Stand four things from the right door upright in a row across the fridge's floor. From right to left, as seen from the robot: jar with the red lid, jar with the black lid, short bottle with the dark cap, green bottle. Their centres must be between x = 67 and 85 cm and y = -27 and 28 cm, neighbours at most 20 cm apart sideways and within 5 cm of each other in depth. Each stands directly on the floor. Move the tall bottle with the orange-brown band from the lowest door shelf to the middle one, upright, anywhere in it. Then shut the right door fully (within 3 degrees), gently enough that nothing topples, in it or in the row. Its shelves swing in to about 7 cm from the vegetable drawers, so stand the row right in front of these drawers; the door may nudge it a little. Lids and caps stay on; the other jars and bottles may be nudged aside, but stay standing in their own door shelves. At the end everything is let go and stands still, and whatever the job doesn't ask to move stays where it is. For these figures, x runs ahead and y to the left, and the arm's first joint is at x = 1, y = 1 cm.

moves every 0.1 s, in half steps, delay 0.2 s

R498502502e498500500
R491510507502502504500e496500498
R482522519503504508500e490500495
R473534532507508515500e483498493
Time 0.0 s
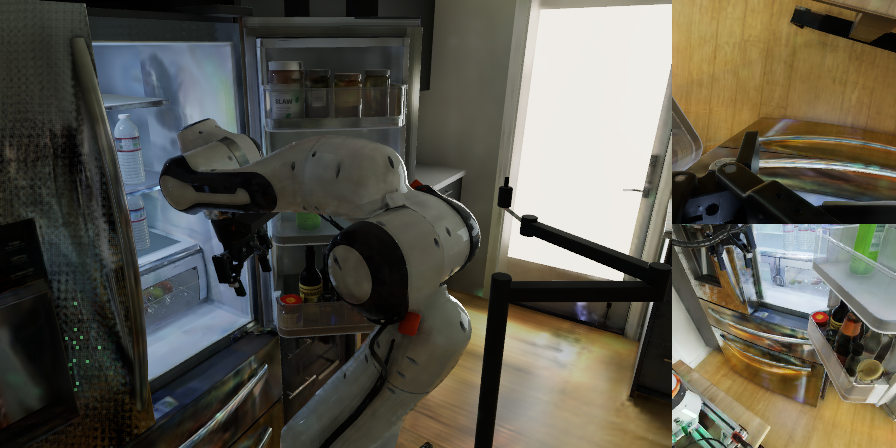C520 R457620475525597504454516413088e520560385

R466548543508514521500e475498488
R461558555510518527500e469498487
R461566565514524531500e463498487
R464570575515528533500e459498487
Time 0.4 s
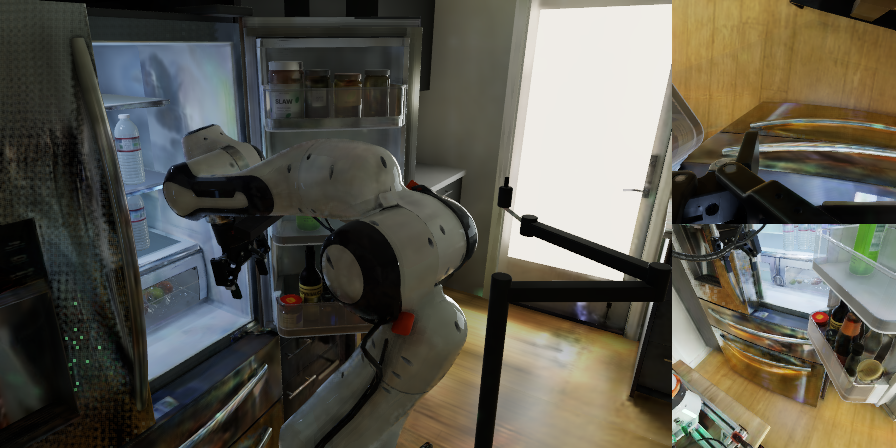C520 R453624480519598507450516415088e518560385

R471570584517532536500e455498488
R482570593521536536500e453498490
R498568600523542536500e450498492
R516564606527546536500e450498494
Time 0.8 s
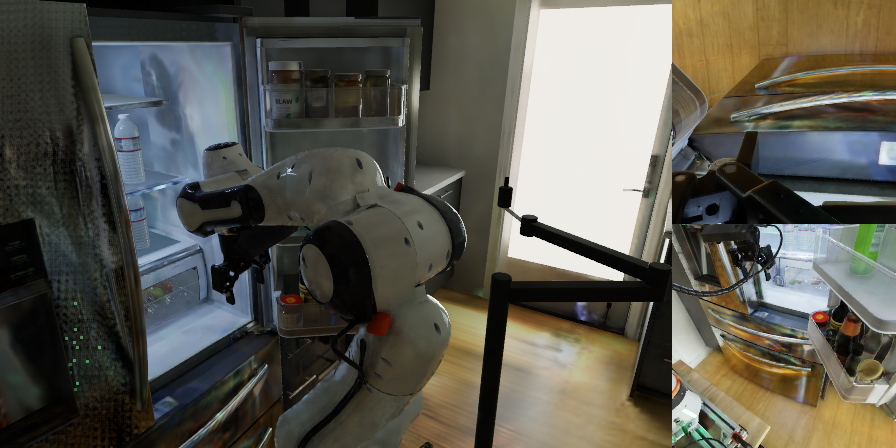C520 R448634492503599513438512423088e513559384

R535558609529550536500e450498498
R556552607531552535500e452500500
R576546602532554531500e454500504
R595538594532554529500e455500506
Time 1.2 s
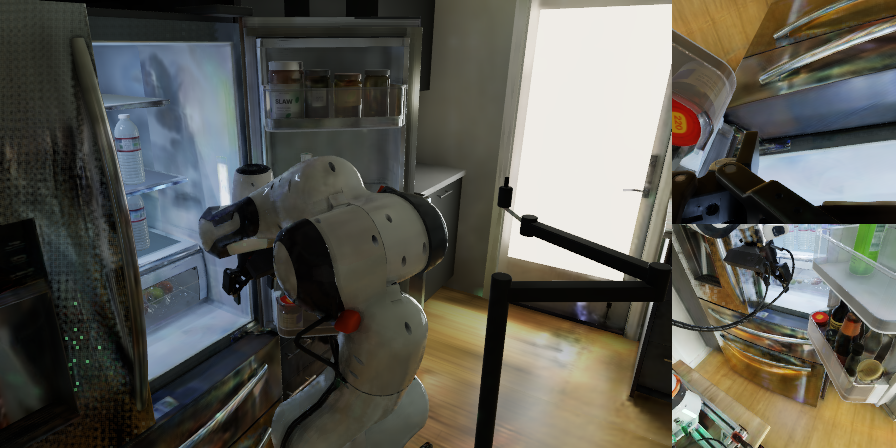C520 R450644509489595528421508439088e506558384

R610532585532556525500e459500511
R621526572532554521500e463500511
R624520558531552517500e467500513
R621516544529548512500e469500512
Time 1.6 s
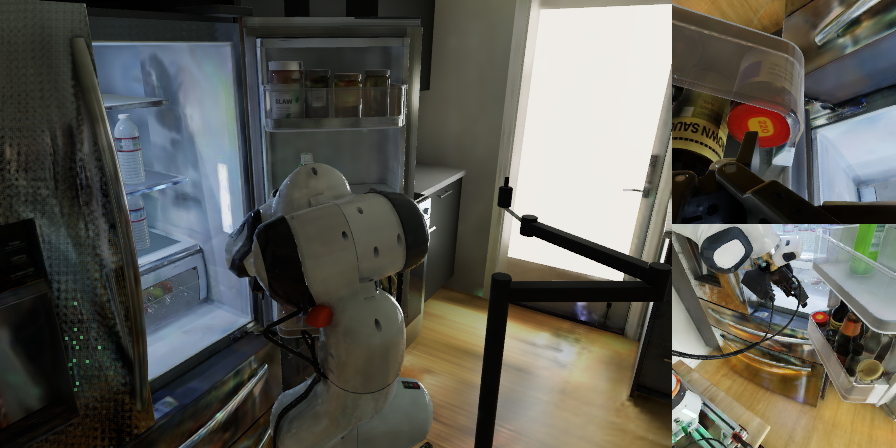C520 R465650524485587546407504464088e500558386

R612510531525542510500e473500512
R597506520521536508500e477500510
R577504512518528505500e483500507
R552502506512520503500e488500503
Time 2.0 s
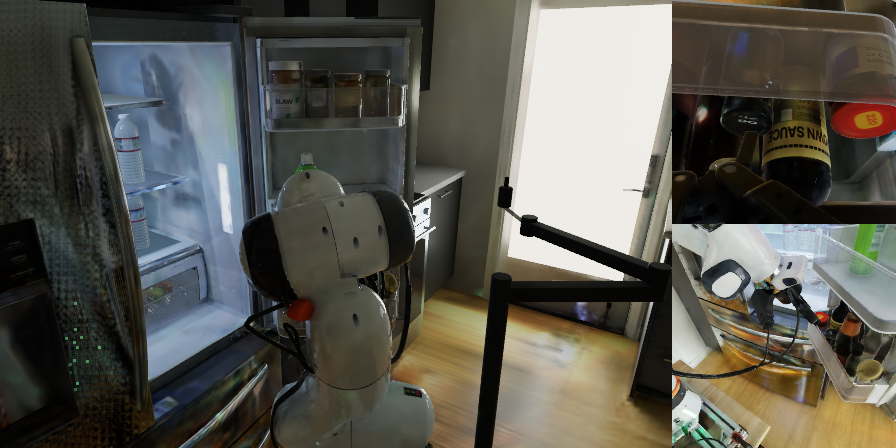C520 R483652531493579561401501487088e496558388

R528500502508512501500e490502501
R514498501506508500500
R506496500504506500500
R504498500
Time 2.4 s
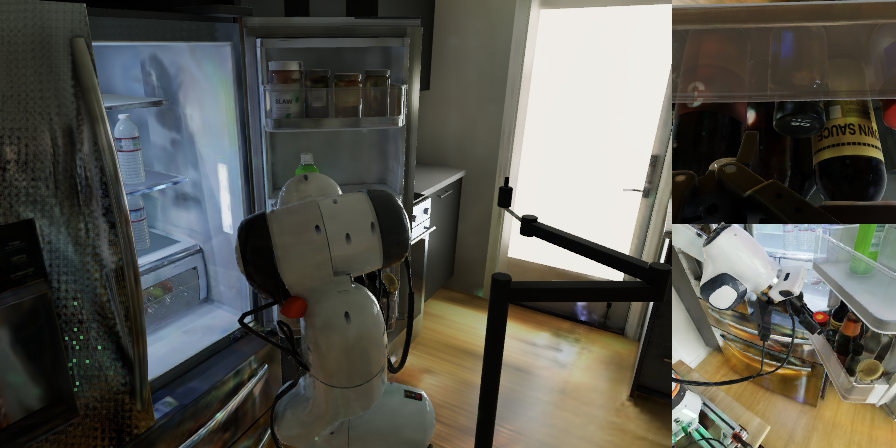C520 R491653532497576566400500496088e495558389

R504498500
R506496500
R504498500
R504498498
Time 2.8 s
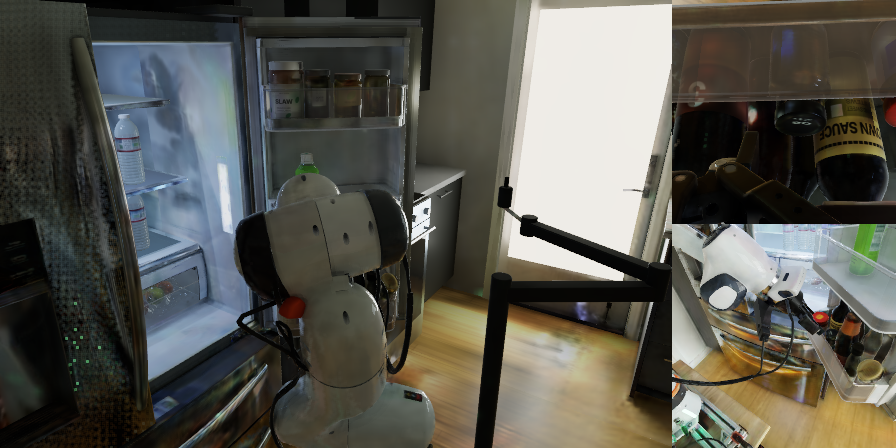C520 R491653532498575566400500497088e494558389

hold
hold
hold
hold
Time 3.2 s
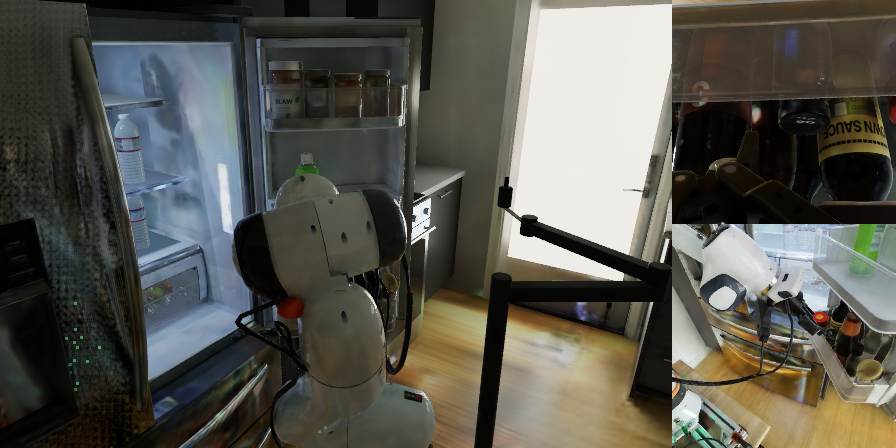C520 R491653533499575567400500498088e494558390

R504512520502502500478
R510526545502506500478
R511544559502508500473
R509554567500506502483
R502552568498502502492
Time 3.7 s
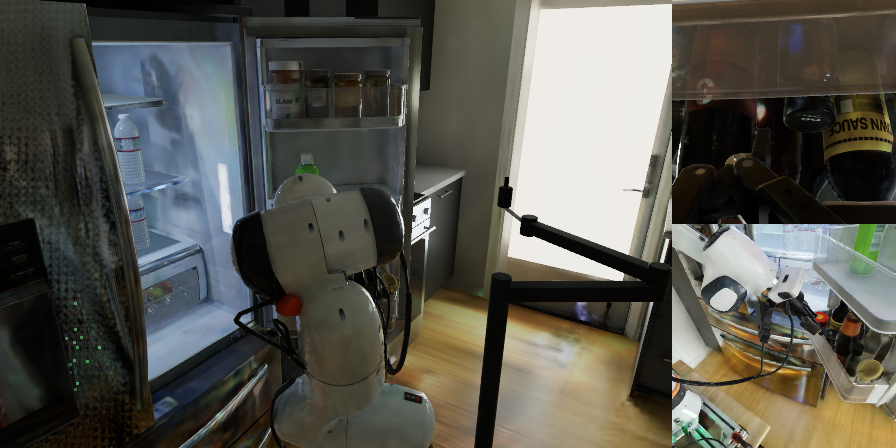C520 R493654534501573568400501500070e493558392

R497538558
R496530552
R494522546
R493520540
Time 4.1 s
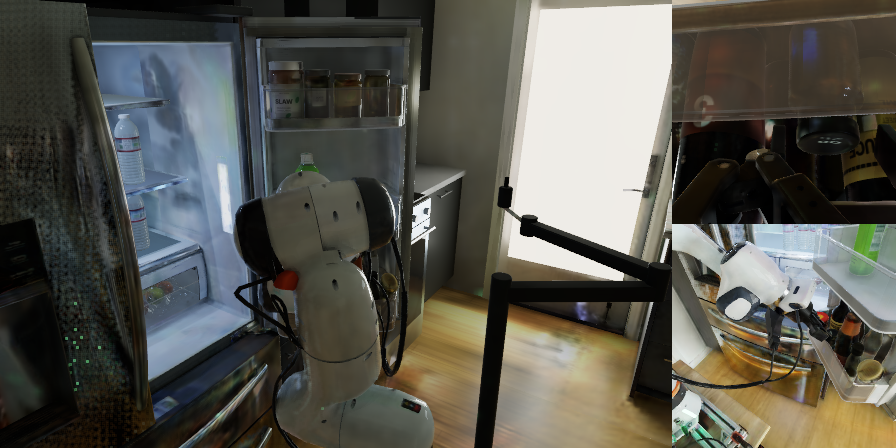C520 R494661540503574567400501503057e492558403

R493514532
R492508525
R492504521
R493500517
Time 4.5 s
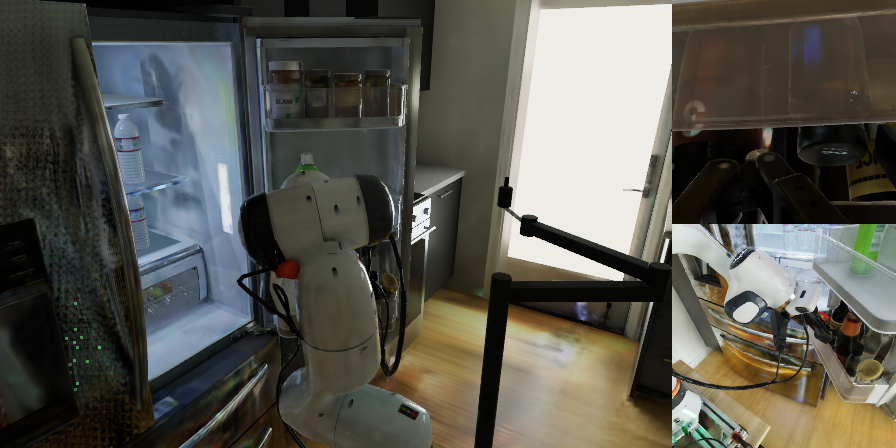C520 R494663543503574567400501503057e492558409

R495500518
R495500516
R497500514500498502460
R497502510500500502460
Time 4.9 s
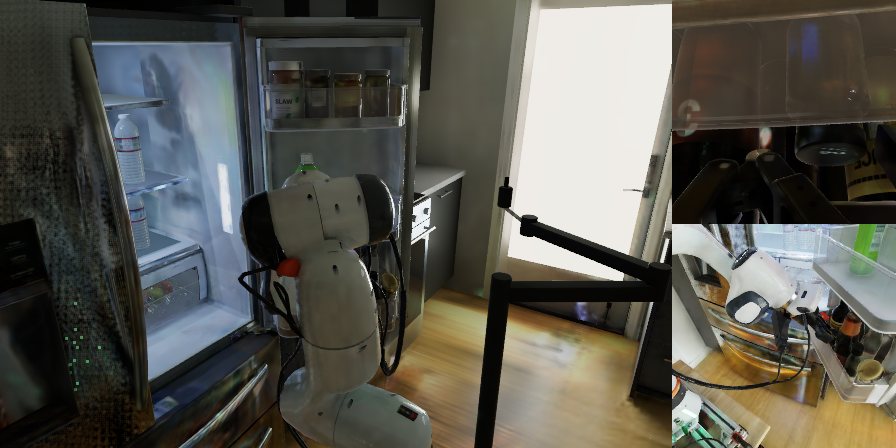C520 R494663544502574567400501503057e493558410

R500502506500500500460
R502502502500500500460
R500502500500500500460
R498502498500500500460
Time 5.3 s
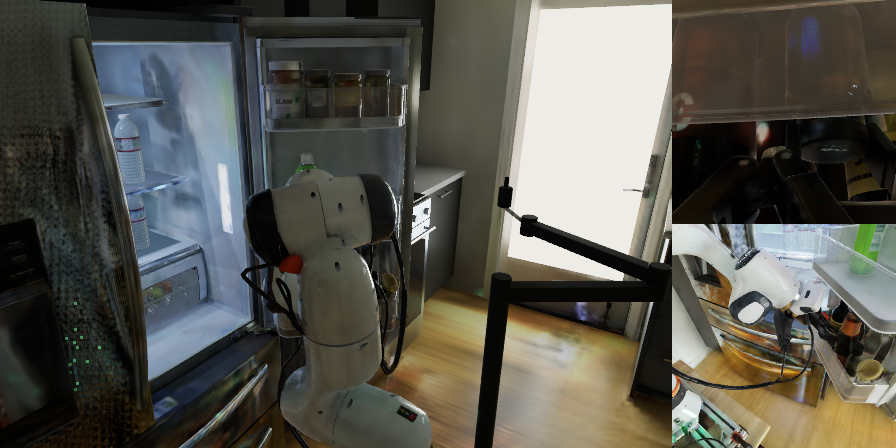C520 R493663546502574568400500502042e493558412

R500488498500500500460
R500474500
R500474500
R498476498
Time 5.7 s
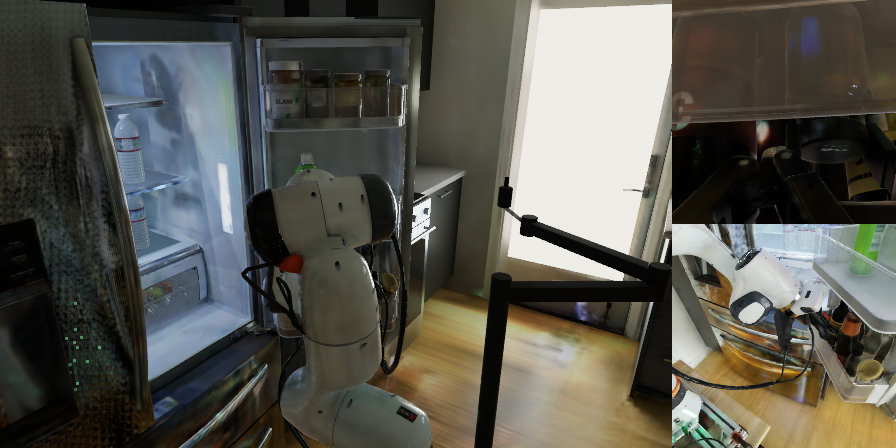C520 R494663546501574568400500503042e494558412

R498480498
R498482496
R498482496
R498482496
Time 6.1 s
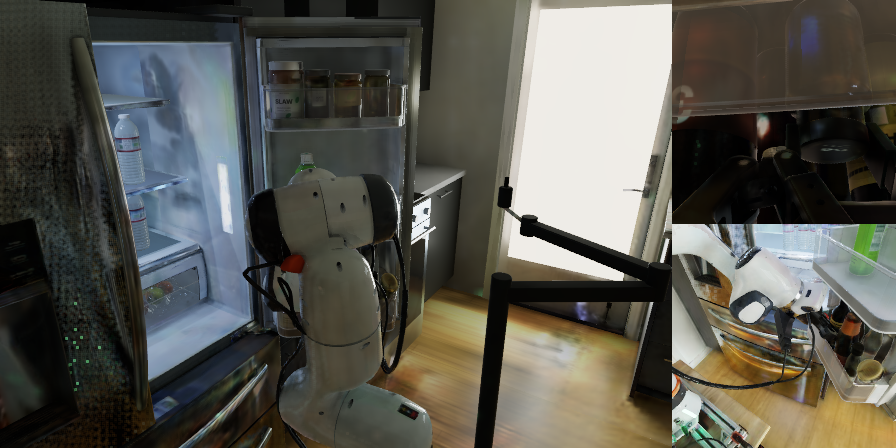C520 R494662547501573568400499503042e494558412

R500482496
R502484496
R502490494
R502496496
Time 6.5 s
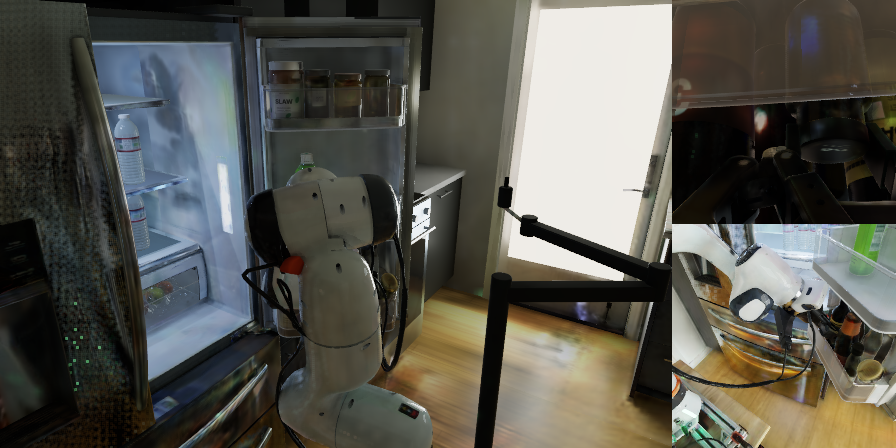C520 R493661547501574568400499502042e494558411

R502502496
R502506496
R502506496
R500506498
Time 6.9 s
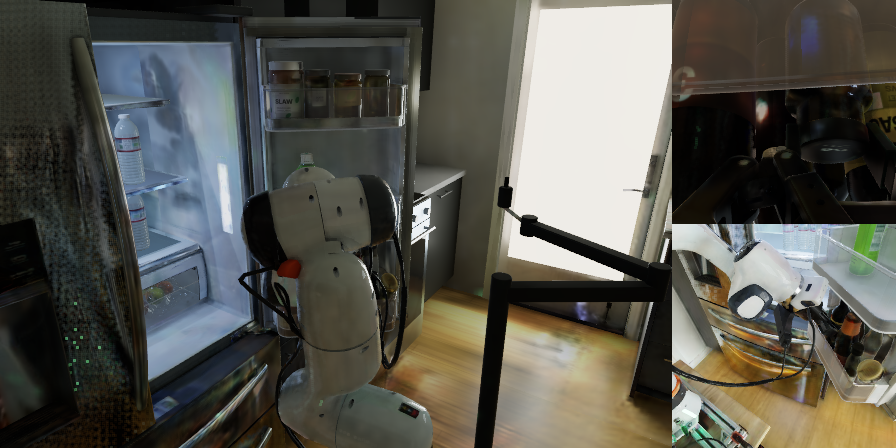C520 R493659546502574568400500502042e493558409

R500504498
hold
hold
hold
